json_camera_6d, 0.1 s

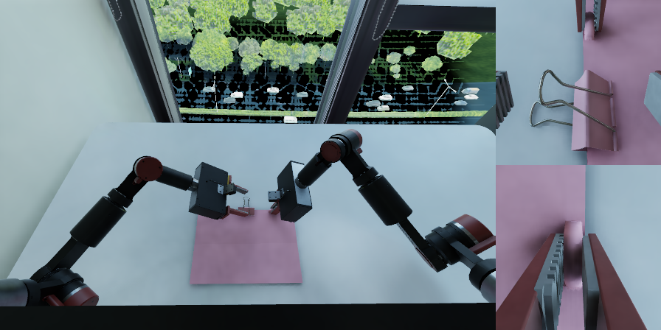R 84 138 729, -34 58 74, 0 -79 61, 9. L -14 112 714, 81 36 46, 0 79 -61, 70. Base. Head 0 52. Camera 684, 1 -61 -79
{"right": {"position": [0.084, 0.138, 0.729], "rotation": [-0.940, -0.210, -0.269, 0.000, -0.789, 0.614], "gripper": 0.009}, "left": {"position": [-0.014, 0.112, 0.714], "rotation": [0.581, -0.500, -0.643, 0.000, 0.789, -0.614], "gripper": 0.070}, "base": [0.000, 0.000, 0.000], "head": [0.000, 0.907]}

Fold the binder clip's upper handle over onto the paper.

{"right": {"position": [0.084, 0.138, 0.729], "rotation": [-0.940, -0.210, -0.271, -0.001, -0.789, 0.614], "gripper": 0.000}, "left": {"position": [-0.005, 0.128, 0.721], "rotation": [0.582, -0.501, -0.641, -0.003, 0.786, -0.618], "gripper": 0.070}, "base": [0.000, 0.000, 0.000], "head": [0.000, 0.905]}
